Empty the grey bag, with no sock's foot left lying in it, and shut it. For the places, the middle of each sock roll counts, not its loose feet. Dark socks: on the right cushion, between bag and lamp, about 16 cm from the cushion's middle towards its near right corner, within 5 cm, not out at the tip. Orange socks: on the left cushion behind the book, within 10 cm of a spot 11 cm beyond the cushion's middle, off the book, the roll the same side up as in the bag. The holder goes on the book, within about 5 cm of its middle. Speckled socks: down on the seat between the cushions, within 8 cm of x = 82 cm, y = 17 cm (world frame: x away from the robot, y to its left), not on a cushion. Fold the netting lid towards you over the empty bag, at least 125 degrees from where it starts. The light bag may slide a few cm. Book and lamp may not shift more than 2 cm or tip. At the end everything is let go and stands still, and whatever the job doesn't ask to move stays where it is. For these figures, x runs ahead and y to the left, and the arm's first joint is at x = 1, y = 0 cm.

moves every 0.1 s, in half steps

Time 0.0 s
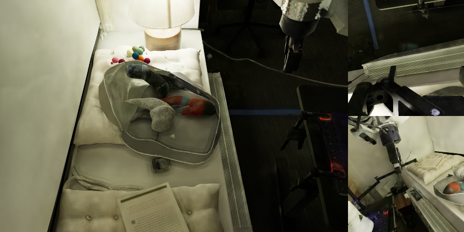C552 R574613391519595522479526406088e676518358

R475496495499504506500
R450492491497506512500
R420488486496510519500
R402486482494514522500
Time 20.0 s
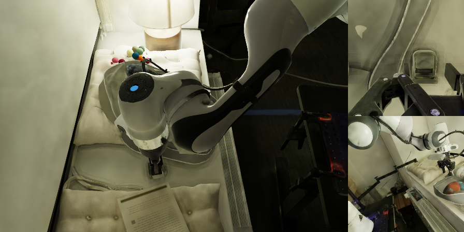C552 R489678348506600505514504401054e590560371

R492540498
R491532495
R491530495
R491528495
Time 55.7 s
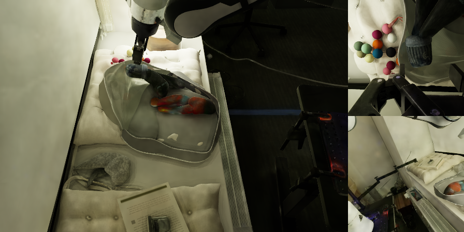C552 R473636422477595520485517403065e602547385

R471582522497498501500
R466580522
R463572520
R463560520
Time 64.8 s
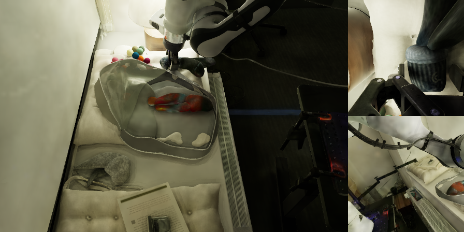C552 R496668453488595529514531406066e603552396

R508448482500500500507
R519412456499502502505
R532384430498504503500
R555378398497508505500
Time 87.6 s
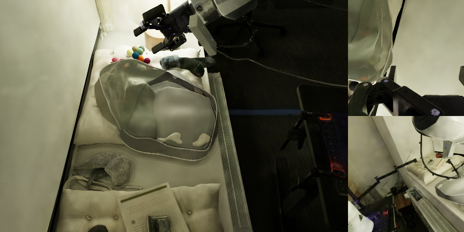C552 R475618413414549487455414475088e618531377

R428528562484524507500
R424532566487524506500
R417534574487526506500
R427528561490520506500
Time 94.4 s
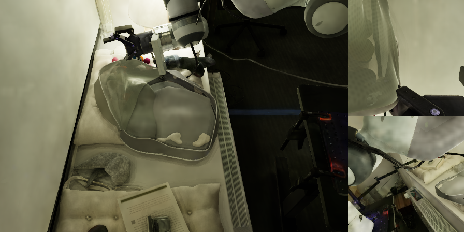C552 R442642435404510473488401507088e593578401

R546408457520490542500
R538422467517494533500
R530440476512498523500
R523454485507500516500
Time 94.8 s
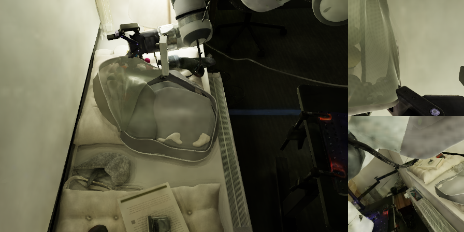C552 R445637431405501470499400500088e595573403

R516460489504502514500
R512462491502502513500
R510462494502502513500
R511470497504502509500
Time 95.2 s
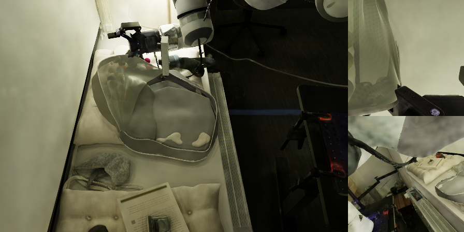C552 R446634430405498470503400500088e596571403

R509480501503502506500
R507490500
hold
R499504497
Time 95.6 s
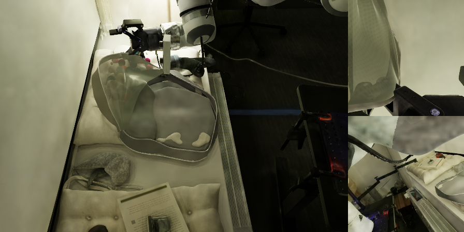C552 R447631430404496471505400499088e598569404

R498506499
R496504500
R496504502
R496502502
R496502502
R496502502
R496502502
R496502502
R503490490514500508500
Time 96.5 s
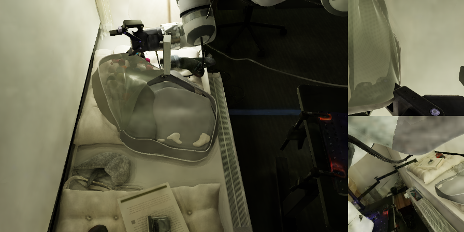C552 R448631430405496471505400498088e598568404

R512478479527502518500
R521470468536498521500
R532466458542494520500
R540464456544484516500
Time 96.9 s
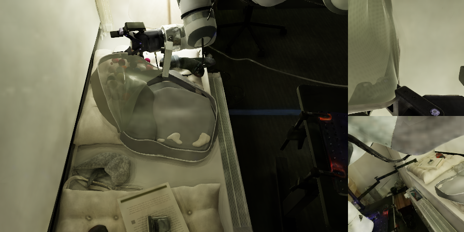C552 R448628426406491468516403482088e598567403

R546464457544478516500
R552468459545472515500
R554474460545468515500
R557480459544466512500
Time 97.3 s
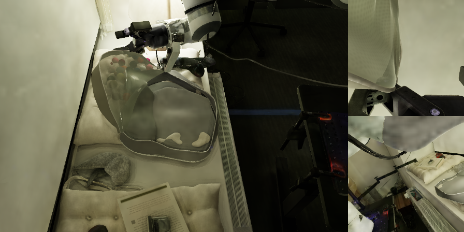C552 R453623421412490454528411465088e600564403

R555484458545466510500
R555486458545466510500
R558486457546468513500
R559488458546468513500
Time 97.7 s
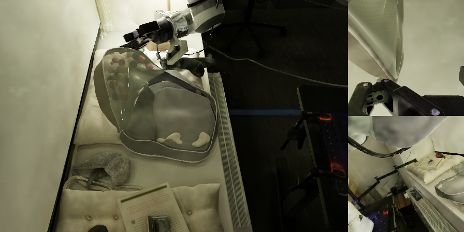C552 R460621415421495439541422453088e601562404

R561490459546468513500
R564494459546468513500
R566496460547470514500
R568500459548470517500
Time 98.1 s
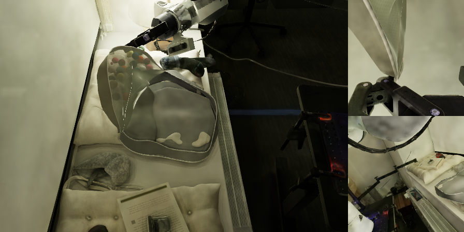C552 R467620411431503428555437445088e603559403

R572502457548472517500
R575506456549472515500
R578510455549474515500
R580512454551478516500
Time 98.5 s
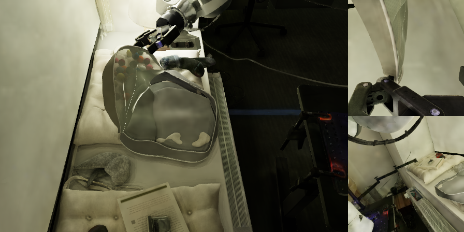C552 R475621405440513421567455441088e605554401

R581516453553484517500
R586522453555488516500
R586528456558492516500
R590534458560496512500
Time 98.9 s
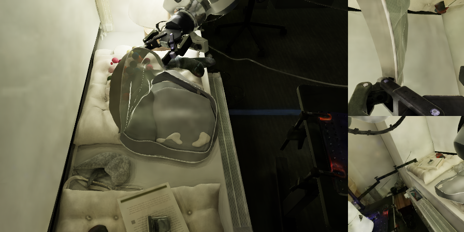C552 R484624399443525422575477438088e610545396

R592536459561500511500
R593538460560504505500
R595536461559506502500
R594534463553508497500
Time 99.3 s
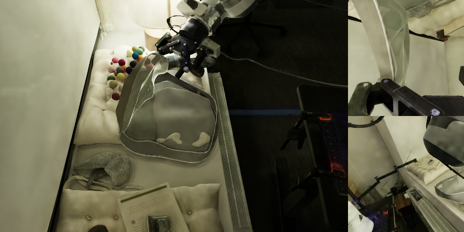C552 R493629394440542432574497433088e617534387

R594532467547510491500
R589530471539512488500
R585530474536512486500
R579532477531512486500
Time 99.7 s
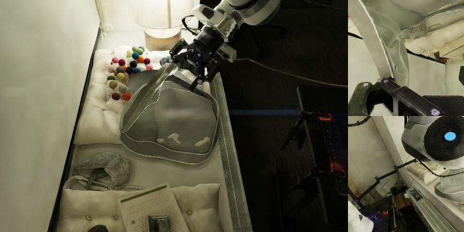C552 R503635389440556444570505429088e625527379

R572534477529512487500
R565538480526510487500
R561542483523510488500
R552542487519510491500
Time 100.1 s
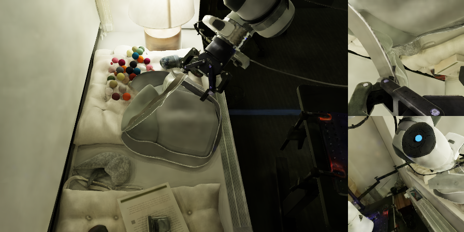C552 R511642386442566453568507427088e629524375

R545538491516508493500
R536530494514506496500
R526518499510504499500
R521512501510502499500
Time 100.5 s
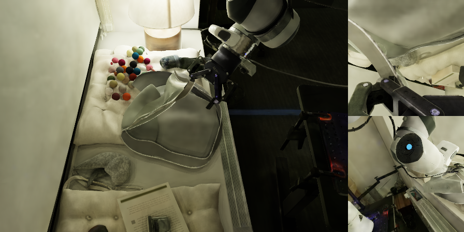C552 R515647384443569456566508425088e629524374

R517510503510502499500
R515512502510502499500
R515512502510502499500
R513514501510502499500
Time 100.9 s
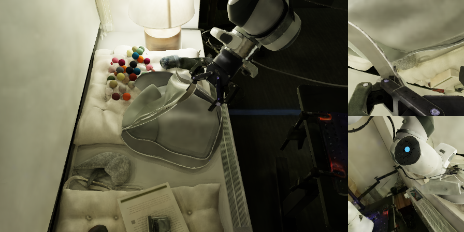C552 R517649384443570458566508425088e629524374

R513516501510502499500
R511514502510502499500
R510510503507502500500
R507506504507502500500
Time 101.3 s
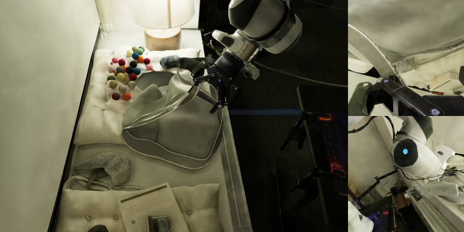C552 R518651384443571459565508425088e629524373

R503504506507502500500
R503502506507500500500
R503502506507500500500
R502502504
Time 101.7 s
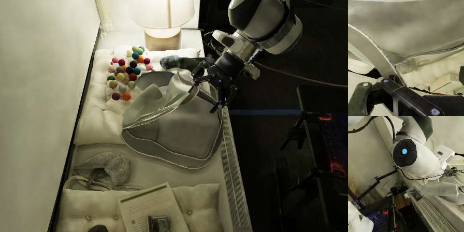C552 R518651384443572460565510425088e629524373

hold
hold
hold
hold
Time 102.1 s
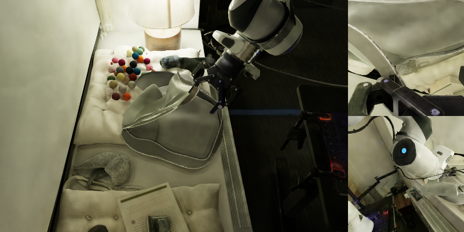C552 R518652384443573461565511425088e630524373

hold
R509474505
R517450510
R526412515
R534382520
R535360516
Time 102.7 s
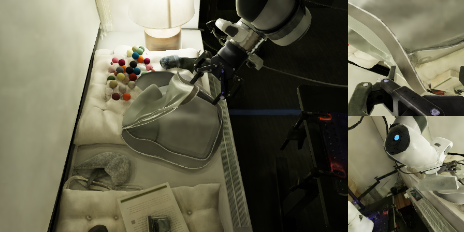C552 R519641387443573463566514426088e637521371

R536350510494502499500
R536366502492502498500
R535388500493502496500
R532432498491500495500
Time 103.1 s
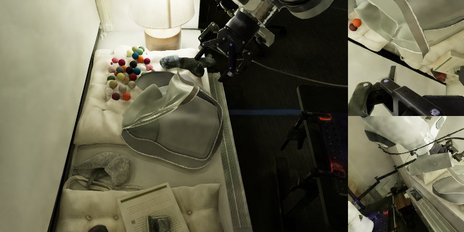C552 R521621388441572463565515425088e650517366

R526468499492500493500
R522494499492500493500
R516506500493500491500
R513506501493500491500
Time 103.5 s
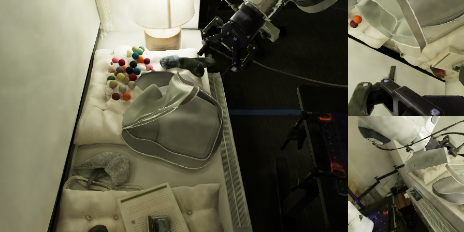C552 R523619388441572463565515425088e654517365

R511502502493500491500
R508500502494500494500
R503498502
R499496502
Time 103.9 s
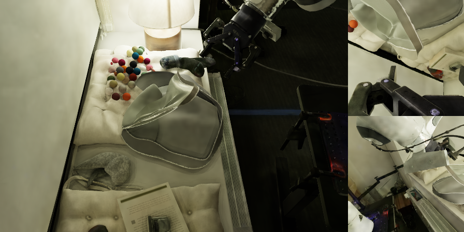C552 R525620388443572461565511425088e654517365

R496494500
R494494499
R494494499
R496496500
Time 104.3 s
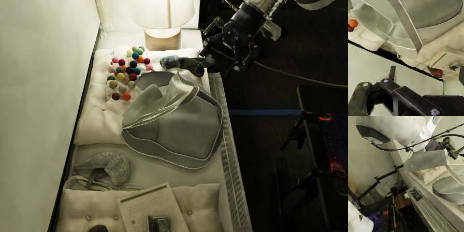C552 R524619388443572461565510425088e654517365

hold
hold
hold
hold
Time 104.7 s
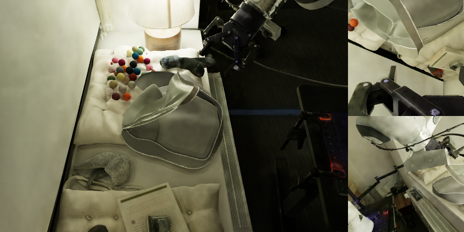C552 R524619388443572461565511425088e654517365

hold
hold
hold
hold
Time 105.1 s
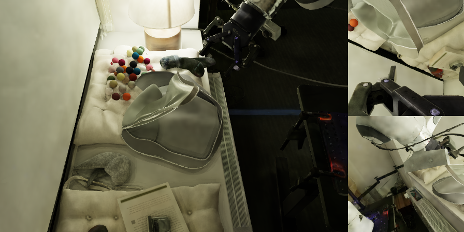C552 R524619388443572461565511425088e654517365

hold
hold
hold
hold
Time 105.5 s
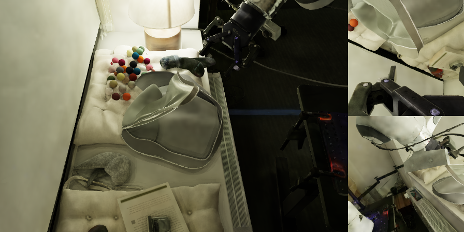C552 R524619388443572461565511425088e654517365

done
